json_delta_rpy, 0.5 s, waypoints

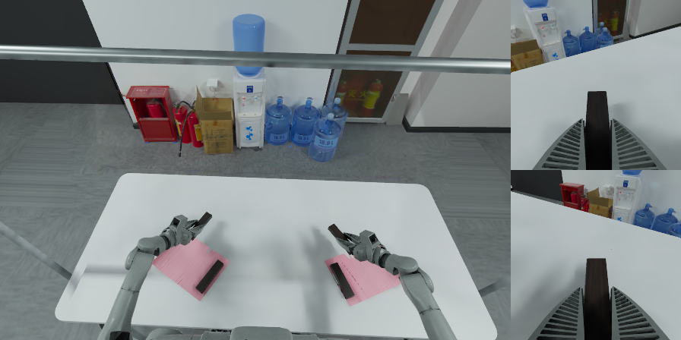R 515 -391 98, 68 41 -61, 52 -85 2, 38. L 572 286 93, 69 -39 -61, -50 -87 -1, 36. Camera -81 17 1239, 66 0 -75, 2 -100 1

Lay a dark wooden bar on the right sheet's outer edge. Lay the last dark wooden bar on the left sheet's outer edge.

{"right": {"position": {"x": -93.5, "y": -159.4, "z": -18.2}, "rotation": {"roll": 0.5, "pitch": 1.0, "yaw": -9.9}, "grip": 0.20}, "left": {"position": {"x": -112.9, "y": 84.3, "z": -10.3}, "rotation": {"roll": -0.1, "pitch": 0.4, "yaw": -2.3}, "grip": 0.20}}
